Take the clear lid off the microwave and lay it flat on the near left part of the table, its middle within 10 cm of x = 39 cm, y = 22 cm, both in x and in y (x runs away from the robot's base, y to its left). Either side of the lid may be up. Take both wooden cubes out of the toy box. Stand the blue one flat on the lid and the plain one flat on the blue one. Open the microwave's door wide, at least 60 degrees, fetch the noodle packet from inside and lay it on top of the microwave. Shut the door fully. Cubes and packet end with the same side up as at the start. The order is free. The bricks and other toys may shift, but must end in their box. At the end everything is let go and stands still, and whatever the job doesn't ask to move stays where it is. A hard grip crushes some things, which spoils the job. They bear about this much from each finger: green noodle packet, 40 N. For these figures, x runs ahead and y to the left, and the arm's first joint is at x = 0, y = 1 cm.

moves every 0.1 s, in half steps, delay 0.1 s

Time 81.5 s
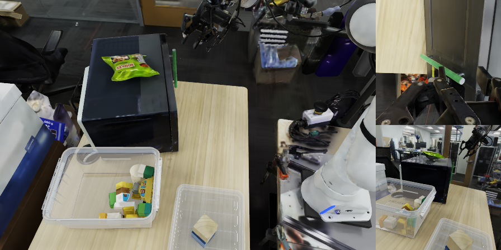C553 R502643447452587493414451488045e595556353

R531506479
R528508483
R525506484
R520500487
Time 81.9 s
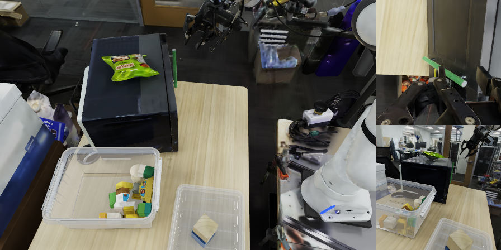C553 R504643445453588492413452487045e597555352

R513494491
R506494493
R501496496
hold
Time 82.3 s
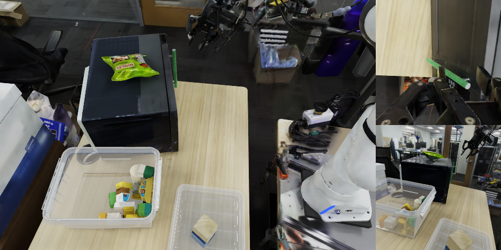C553 R507643444454588492413453487045e599555351

R497504503
R496504505
R496504507
R496502507
R496502507
R496504505
